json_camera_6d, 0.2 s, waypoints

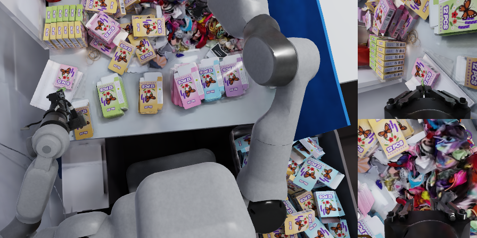R 70 -368 1091, -3 4 100, 36 -93 5, 33. L -410 -101 1079, -21 -55 81, 20 79 59, 2. Camera 1145, 0 -18 -98
{"right": {"position": [0.070, -0.368, 1.091], "rotation": [-0.934, -0.358, -0.011, 0.357, -0.933, 0.048], "gripper": 0.033}, "left": {"position": [-0.410, -0.101, 1.079], "rotation": [0.959, -0.278, 0.053, 0.196, 0.786, 0.587], "gripper": 0.002}}

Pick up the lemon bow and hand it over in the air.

{"right": {"position": [0.079, -0.383, 1.100], "rotation": [-0.927, -0.372, 0.042, 0.374, -0.927, 0.031], "gripper": 0.032}, "left": {"position": [-0.420, -0.093, 1.097], "rotation": [0.955, -0.291, 0.052, 0.208, 0.788, 0.579], "gripper": 0.000}}
